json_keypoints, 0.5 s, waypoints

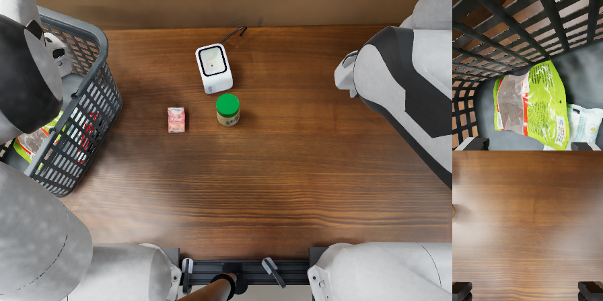R 335 -257 339, 0 2 -100, -2 -100 -2, 78. L 423 517 185, -30 28 -91, 70 -59 -41, 58. Camera 26 26 902, 32 2 -95, 0 -100 -2
{"right": {"points": [335.0, -260.2, 458.5, 336.2, -208.3, 339.7, 334.6, -306.3, 337.3]}, "left": {"points": [459.5, 483.4, 294.4, 450.4, 493.6, 168.9, 395.9, 539.8, 201.1]}}

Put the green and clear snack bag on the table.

{"left": {"points": [466.0, 499.1, 259.2, 455.1, 513.9, 134.0, 396.5, 555.6, 169.9]}}
